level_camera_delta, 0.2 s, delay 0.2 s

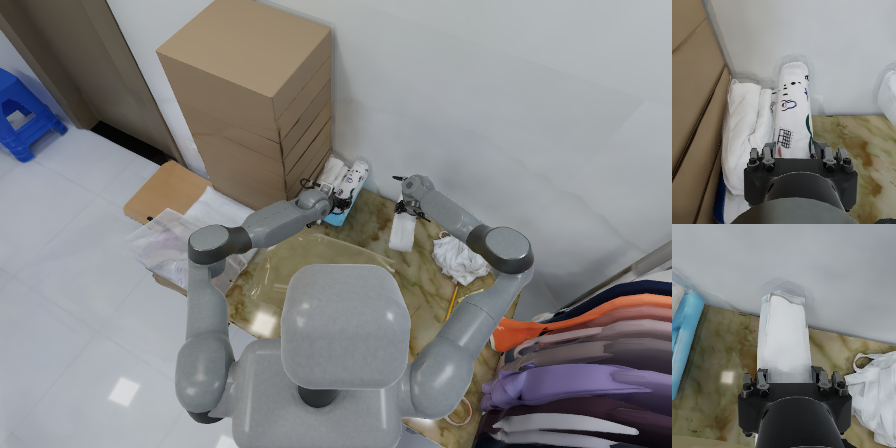R 293 1248 754, 8 95 30, 97 0 -25, 62. L 53 1230 822, 35 70 62, 88 -1 -48, 59. Camera 1359, 2 87 50, 100 -2 0

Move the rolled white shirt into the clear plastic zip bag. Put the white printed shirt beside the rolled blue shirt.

R500486500500500500459 L501497502501501500459
